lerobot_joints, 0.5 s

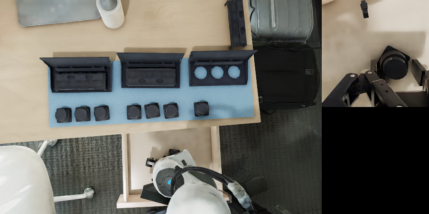R joints 27 70 -6 -119 -24 190 79, 377 178 -211, -1 -2 -100, 49 87 -2, 57. Camera 525 199 793, 6 -6 -100, -24 -97 4
{"j1.pos": 26.7, "j2.pos": 70.0, "j3.pos": -5.6, "j4.pos": -119.3, "j5.pos": -24.4, "j6.pos": 189.5, "j7.pos": 79.3, "grip.pos": 64}

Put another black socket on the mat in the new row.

{"j1.pos": 26.7, "j2.pos": 70.1, "j3.pos": -5.5, "j4.pos": -119.2, "j5.pos": -24.3, "j6.pos": 189.5, "j7.pos": 79.3, "grip.pos": 19}
